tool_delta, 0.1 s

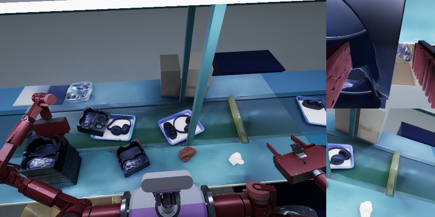R 473 625 342, -10 38 92, 94 -26 21, 92. L -620 889 494, 5 94 -33, 99 1 16, 44. Camera 1215, -1 76 65, 100 1 0

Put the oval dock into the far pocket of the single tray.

R500500500500500500500 L489509468500500500526
